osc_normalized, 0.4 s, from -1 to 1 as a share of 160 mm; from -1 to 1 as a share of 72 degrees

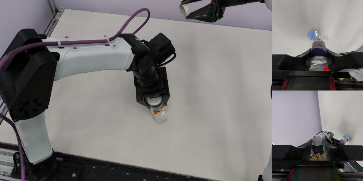R 448 -44 301, 20 88 -43, -17 -40 -90, 39. L 254 10 82, 18 -25 -95, 19 -94 28, 50. Camera -112 8 699, 54 10 -84, 17 -99 -1

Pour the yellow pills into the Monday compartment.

[0.000, 0.000, 0.000, 0.000, 0.000, 0.000, 1.00, 0.035, -0.045, 0.006, 0.102, 0.080, 0.002, 0.84]
